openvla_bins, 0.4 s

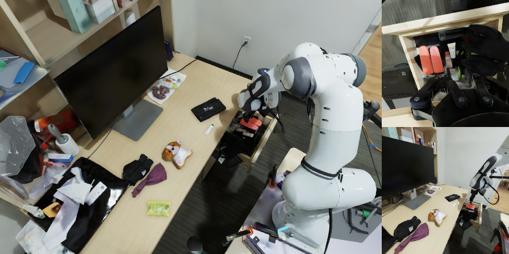R 319 -48 1342, -1 57 82, -66 61 -43, 38. Camera 1056, 0 -57 -82

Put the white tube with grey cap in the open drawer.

110 113 91 129 164 178 112
